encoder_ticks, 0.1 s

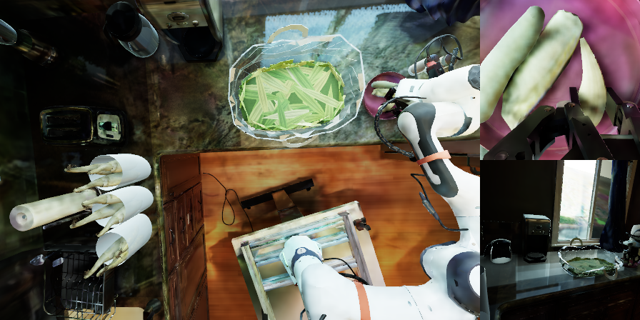R joints -93 76 68 -83 -72 111 -116, 476 -517 201, 0 1 -100, -98 -18 0, 30. Camera 490 51 1066, -4 9 -100, -31 -95 -7
985,2915,2820,1098,1225,3306,729,30

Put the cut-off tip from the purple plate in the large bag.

977,2901,2832,1089,1234,3294,729,0
